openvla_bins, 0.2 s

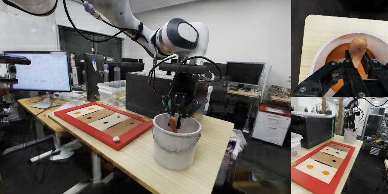R 95 88 460, -27 96 -11, -84 -18 51, 23. Camera 354, 5 -96 -27

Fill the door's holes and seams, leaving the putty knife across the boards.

128 128 128 127 128 128 1
